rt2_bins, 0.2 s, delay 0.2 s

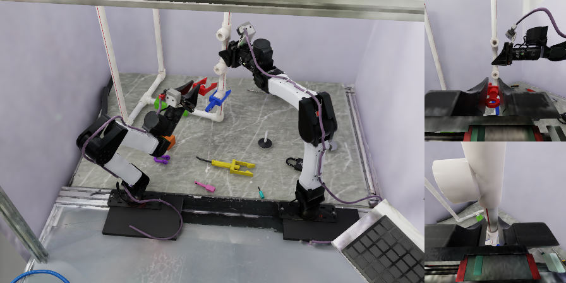R 444 23 361, 69 72 5, 72 -69 -3, 25. L 277 117 332, 69 -41 60, -47 -88 -8, 23. Camera -740 -45 1165, 67 7 -74, 9 -100 -1

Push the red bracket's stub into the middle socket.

0 126 126 128 128 128 128 92 128 128 128 128 128 128 255
